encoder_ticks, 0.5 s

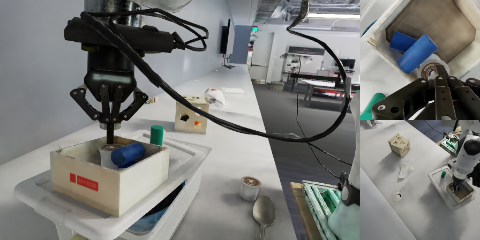R joints 8 13 18 -101 1 116 81, 565 280 188, -3 11 -99, 82 57 4, 0. Camera 354 611 341, 24 -93 -29, -96 -27 7
2140,2195,2250,898,2062,3364,2967,0

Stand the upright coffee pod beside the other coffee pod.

2141,2191,2250,875,2063,3381,2964,22
